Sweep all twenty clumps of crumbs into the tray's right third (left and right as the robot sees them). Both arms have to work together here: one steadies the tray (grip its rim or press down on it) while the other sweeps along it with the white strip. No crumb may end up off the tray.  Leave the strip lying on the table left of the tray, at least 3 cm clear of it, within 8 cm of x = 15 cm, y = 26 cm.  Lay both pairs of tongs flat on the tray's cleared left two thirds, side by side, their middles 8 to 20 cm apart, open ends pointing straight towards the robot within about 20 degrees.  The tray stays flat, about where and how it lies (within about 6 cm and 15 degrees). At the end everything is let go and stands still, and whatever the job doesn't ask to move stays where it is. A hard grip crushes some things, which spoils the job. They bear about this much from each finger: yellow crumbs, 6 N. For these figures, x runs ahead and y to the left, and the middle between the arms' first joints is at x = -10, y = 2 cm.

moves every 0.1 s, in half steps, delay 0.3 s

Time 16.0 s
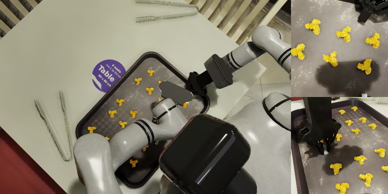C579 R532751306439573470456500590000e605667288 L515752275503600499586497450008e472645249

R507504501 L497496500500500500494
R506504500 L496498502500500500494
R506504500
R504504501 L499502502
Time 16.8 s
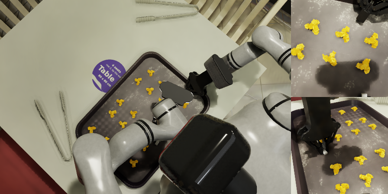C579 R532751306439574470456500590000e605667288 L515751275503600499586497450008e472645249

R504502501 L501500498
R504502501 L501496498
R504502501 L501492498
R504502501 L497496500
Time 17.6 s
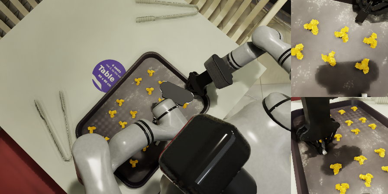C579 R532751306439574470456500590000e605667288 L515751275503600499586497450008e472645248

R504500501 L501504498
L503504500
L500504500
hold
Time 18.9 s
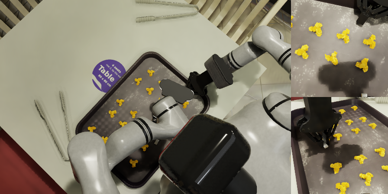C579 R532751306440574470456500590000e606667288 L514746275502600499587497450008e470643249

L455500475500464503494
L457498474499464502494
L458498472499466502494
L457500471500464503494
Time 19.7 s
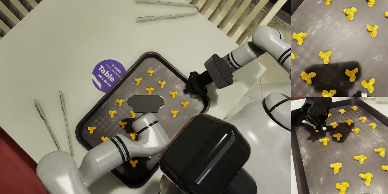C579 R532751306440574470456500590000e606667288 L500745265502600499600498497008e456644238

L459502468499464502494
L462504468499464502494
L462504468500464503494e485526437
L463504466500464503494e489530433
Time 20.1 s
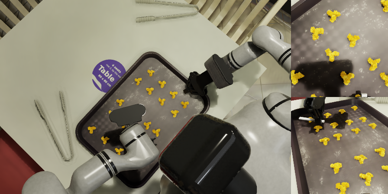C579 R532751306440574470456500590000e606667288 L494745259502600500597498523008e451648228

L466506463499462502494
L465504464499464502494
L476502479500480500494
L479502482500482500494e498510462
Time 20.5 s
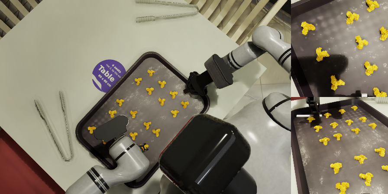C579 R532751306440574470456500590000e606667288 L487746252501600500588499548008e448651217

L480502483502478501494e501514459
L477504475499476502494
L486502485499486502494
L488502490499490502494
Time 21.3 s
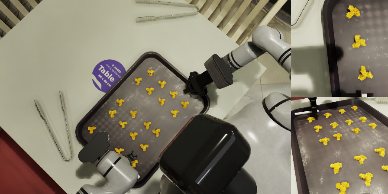C579 R533751306440574471456500590000e606667288 L481747245500600499573500568008e447653205

L488502490500488500494
L492500494500492500494
L496500499
R500502500
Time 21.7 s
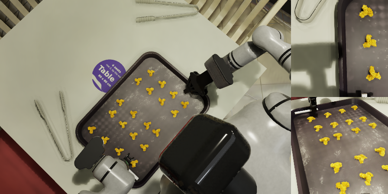C579 R533751306440574471456500590000e606667288 L478747243500600500567500574008e447653202

hold
R500500500
hold
hold
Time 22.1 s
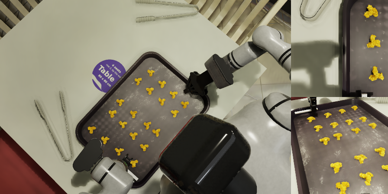C579 R533751306439574471456500590000e606667288 L478747243500600500566500575008e447653201

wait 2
R498500499 L496500505
L494500508
L495510506
L499518502
L504520501
L510518503
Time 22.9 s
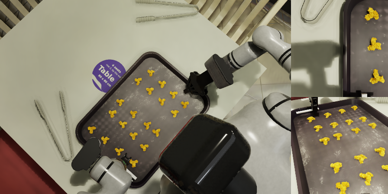C579 R533751306440574471456500590000e606667288 L477748244500600500566500575008e447653202

L523510519
L535504533
L545498549
L550498556
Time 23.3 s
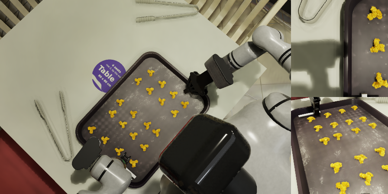C579 R533751306440574471456500590000e606667288 L477751245500600500565501576008e449655204

R500498500 L556498558e543526555
L560498556503502497494e544522553
L543498536
R500500500 L540498539
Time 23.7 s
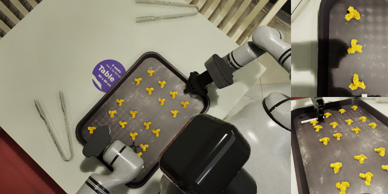C579 R533751306440574471456500590000e606667288 L485751255499600500565500576008e453658213

R500502500 L543500548
L543498539503502497494
L543498536
L545498546503500497494e527490549
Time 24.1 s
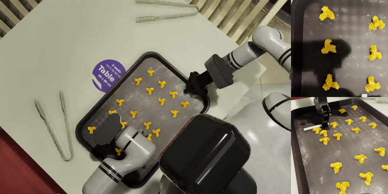C579 R533751306440574471456500590000e606666288 L493751264500600501565499576008e460660221

R500500500 L544496538e515484544
L540498537503502497494
L543500545503502497494
L544496538504502495494
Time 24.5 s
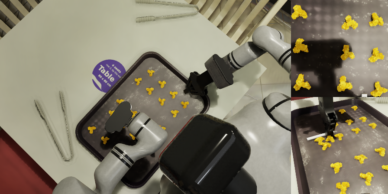C579 R533751306440574470456500590000e606666288 L501751272502600503565496576008e465660229

L542498534505502494494e515484531
L541498541506500492494e514480536
L542496544505502494494
L536498531
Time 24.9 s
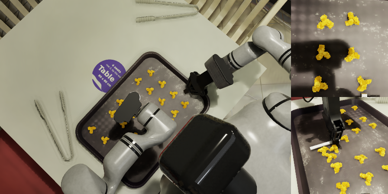C579 R533751306440574470456500590000e606666288 L507751279504600505565493576008e470658236

L532498524
L524498521
L520498520
L521498518
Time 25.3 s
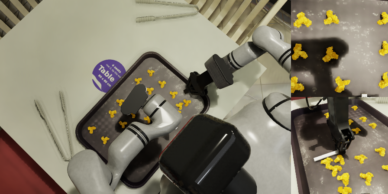C579 R533751306440574470456500590000e606666288 L513751286507599507565490576008e473652243

L513494509
L506490500
L480482475
L461476456
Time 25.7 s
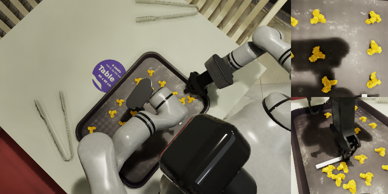C579 R533751306440574470456500590000e606666288 L517751290507599508565490575008e474646249

L438486452
L430496459499498504494
L430500459496498505494
L458500475
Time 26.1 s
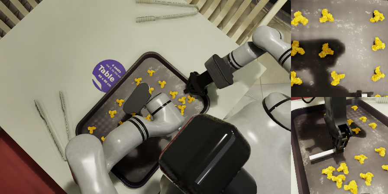C579 R533751306440574470456500590000e606666288 L512747283508599507566489574008e467643247

L458502472
L452500461499500502494
L431502454496498505494e455512445
L458500475e475520458
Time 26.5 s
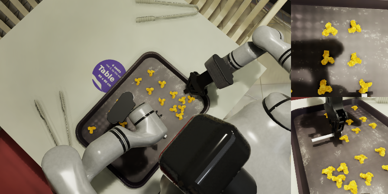C579 R533751306440574470456500590000e606666288 L502747277506600506566491575008e458642241

L461502469
L453500463499500502494
L432502453496500505494
L460500473e483514459
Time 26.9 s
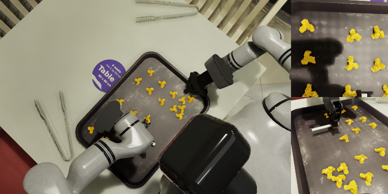C579 R533751306440574470456500590000e606666288 L493747271504600505566493575008e452643234

L461500472496498502494e485518453
L454502461
L442502453495498503494
L459500471
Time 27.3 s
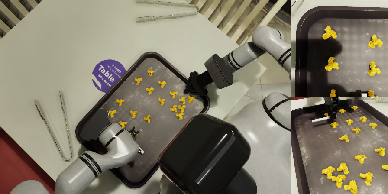C579 R533751306440574470456500590000e606666288 L483747264503600504566496575008e446643226

L471500478e491508464
L473500477e493512459
L471502472497498503494
L476500479
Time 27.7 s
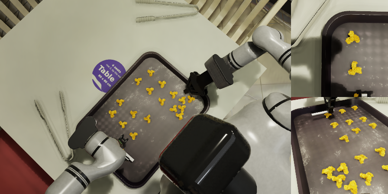C579 R533751306440574470456500590000e606666288 L474747258502600502567498575008e443643218

L483500486
L485502487
L489500488
L489500488e500506484
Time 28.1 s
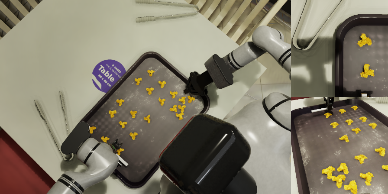C579 R533751306440574470456500590000e606666288 L469747254500600501566499575008e441643212

L489500488e501508483
L489500488
L494500492497500500494
hold
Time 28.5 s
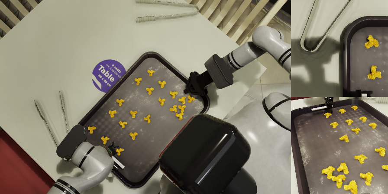C579 R533751306440574470456500590000e606666288 L467747252500600501566499575008e440643210

hold
hold
hold
L502510504502500501494
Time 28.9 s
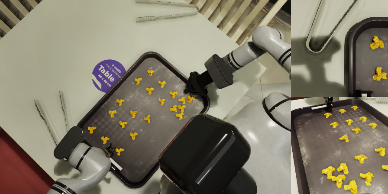C579 R533751306440574470456500590000e606666288 L465747251500600500566500575008e440643209

L501518508503500503494
L502522507
L505518504
L517510517
L531506532
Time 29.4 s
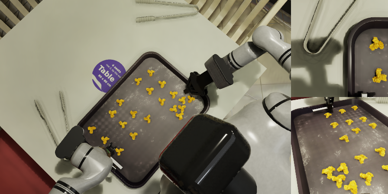C579 R533751306440574470456500590000e606666288 L465749252499600501566500575008e441644209

L543502548e530528542
L547500553e536530544
L553500555
L554500557
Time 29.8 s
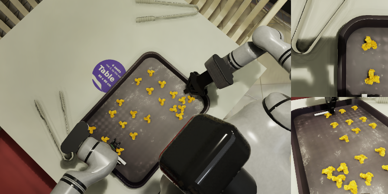C579 R533751306440574470456500590000e606666288 L470751258499600501565500576008e445648215

L538500538
L540500537503500497494
L540500545
L536498538
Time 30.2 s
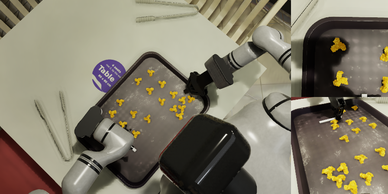C579 R533751306440574470456500590000e606666288 L479751268499600502566499575008e452651224

L540498537503502497494
L542500544
L537500537
L541500538503502497494
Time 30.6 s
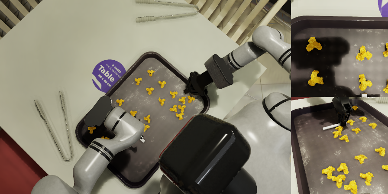C579 R533751306440574470456500590000e606666288 L485751275500600502565498576008e457652231

L542500546503500497494
L538498538
R500498500 L540498537504502495494e524484534
L542500546e534480540
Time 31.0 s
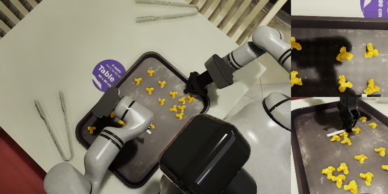C579 R533751306440574470456500590000e606666288 L492751284501600504565496576008e463652237

R500500500 L534498537
L533498526505502497494
R499502502 L528500529507500495494
L528500532505500497494e519486521
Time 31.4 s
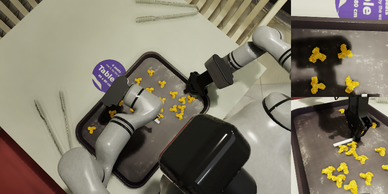C579 R533751306440574471456500590000e606666288 L498751291503600506565494576008e469650243

R500500500 L525500524e520480525
L520498523
L519498521
L512494510
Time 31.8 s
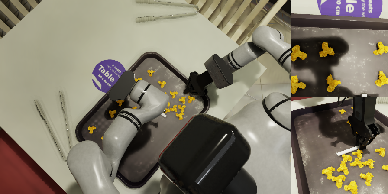C579 R533751306440574470456500590000e606667288 L504751297505599509565490575008e473648247

R500502500 L503488503
L476482479
L454474458
R500500500 L432484453e426476473
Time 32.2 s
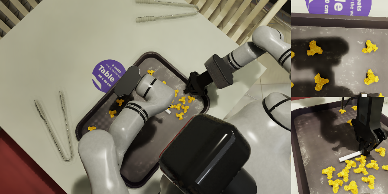C579 R533751306440574470456500590000e606667288 L507750299506599509566490575008e475644250

L424496459497498503494e438482471
R500498500 L439500469
L442500466497498503494
R500500500 L437500460
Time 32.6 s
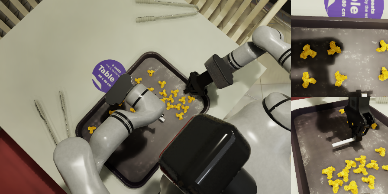C579 R533751306440574470456500590000e606667288 L498747290505600508566490574008e463641246

L439502466497498503494
R499502502 L439502466
L442500461496498502494e465510452
L442500463e471514454
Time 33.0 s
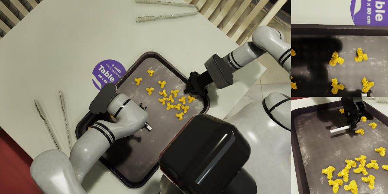C579 R533751306440574471456500590000e606667288 L487747283504600506566493575008e455640239

R502500501 L443502462497498503494
R502498501 L440502459497498503494
L440502462
L445500463496498502494
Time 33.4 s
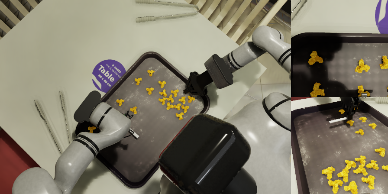C579 R532751306440574470456500590000e606667288 L477747276503600504566494575008e448640232

R500500500 L446500462e480504456
L446500464497498503494e482506456
R500502500 L467502474
L473502482
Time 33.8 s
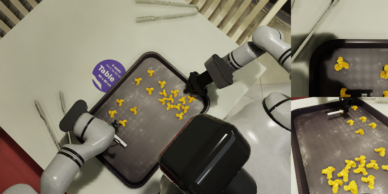C579 R533751306440574470456500590000e606667288 L466747269502600503566497575008e444639225

L475500484
L472500481499498502494
L476500485
L482500487
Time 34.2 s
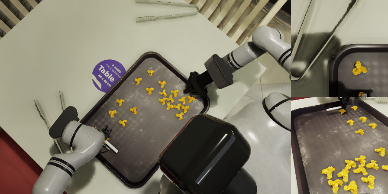C579 R533751306440574470456500590000e606667288 L460747264501600502566498575008e441639219

L483500489
L485500490497500500494
L485502490
L485500490
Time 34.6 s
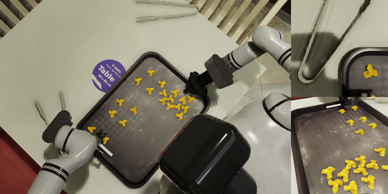C579 R533751306440574470456500590000e606667288 L457747262500600501566499575008e440639217

L489500491
R500500500 L494500495
hold
hold
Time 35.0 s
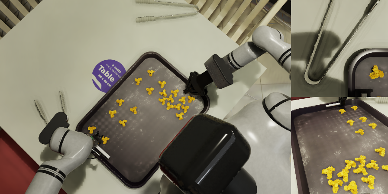C579 R533751306440574470456500590000e606667288 L455747261500600500566500575008e440638216

hold
R500502500 L496500505
L491500511
L494510510
L502520507
L506522502
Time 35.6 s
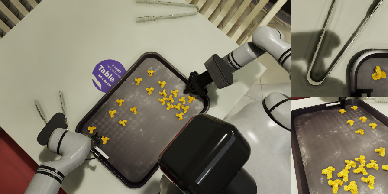C579 R533751306440574470456500590000e606667288 L453747261500600500566500575008e440638216

R500500500 L506518502
R500498500 L518510518
L531506532
L545502546
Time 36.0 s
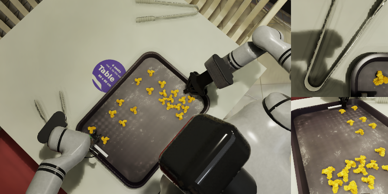C579 R533751306440574470456500590000e606667288 L453751262500600500566500575008e441640218

R500500500 L549500550e532522540
L555498555503502500494e534522540
R500502500 L557500554503500497494
L537500534
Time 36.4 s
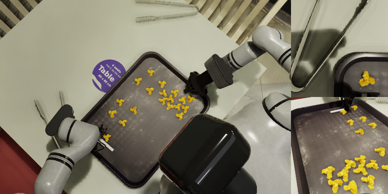C579 R533751306440574471456500590000e606667288 L458751268500600500565500576008e444642223

L535500536
L542500546503500497494
L540498539
R500500500 L540500537503502497494
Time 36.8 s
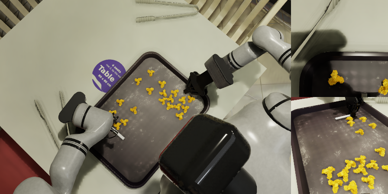C579 R533751306440574470456500590000e606667288 L467751277501600501565499576008e451645231

L542500546504500498494
L541498538
L538500535504502495494
R500502500 L542500546504500495494
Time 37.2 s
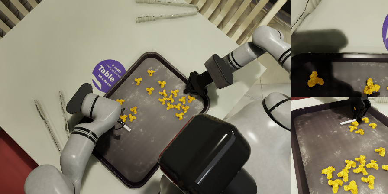C579 R533751306440574471456500590000e606667288 L475751287503600504565495576008e456646236

L540498537504500495494
L543498536504502495494
L542500546507500495494
L540498537507502495494
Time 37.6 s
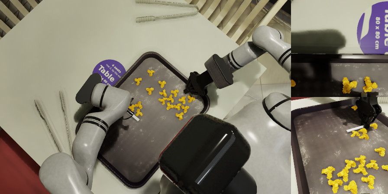C579 R533751306440574470456500590000e606667288 L482751294506600507565491575008e462646242

R500500500 L536500528504502495494
L533500536504500495494
R500498500 L541498538506500492494
L538500530508500491494
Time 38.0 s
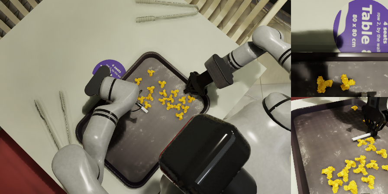C579 R533751306440574470456500590000e606667288 L487751301508599510565488575008e467646245

L526500525504500495494
R500500500 L522500521e527486521
R500502500 L518494510e508484515
L507488501
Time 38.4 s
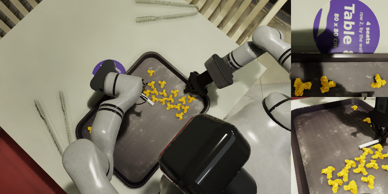C579 R533751306440574471456500590000e606667288 L493751307512598514564482574008e471646247

L478482479
L455476457
R500500500 L432486450499498504494
L426496455496498507494
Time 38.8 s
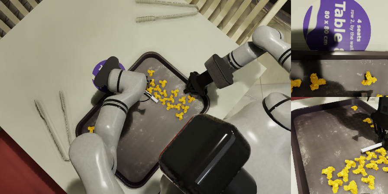C579 R533751306440574470456500590000e606667288 L496749307513598514565480574008e470644248

L428500455495498506494
L458500472
R500502500 L455500469498498506494
L450500463498500506494
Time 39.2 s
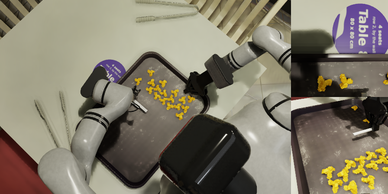C579 R533751306440574470456500590000e606667288 L484747298511599512565484574008e459642242

L431500454495500506494
L452500470496500505494
L458500469496498505494
L450500463496498505494
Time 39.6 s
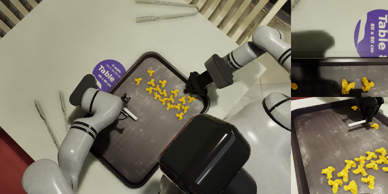C579 R533751306440574470456500590000e606667288 L474747291507599510566487574008e453641237

R500500500 L432500453495498506494
L455500469496500505494
R500498500 L458500469496498505494
L452500464496500505494
